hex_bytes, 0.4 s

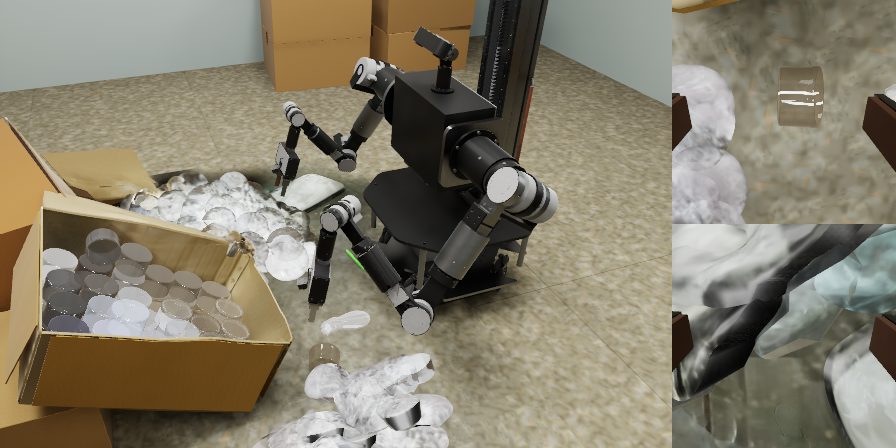R -218 1192 1990, -26 96 -9, -33 0 94, 74. L -64 1108 1212, -18 98 -1, 2 1 100, 74. Camera 1391, 0 56 83, 100 0 0

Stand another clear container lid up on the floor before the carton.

800800800800800800000A146FF6A7942B1E7B000C
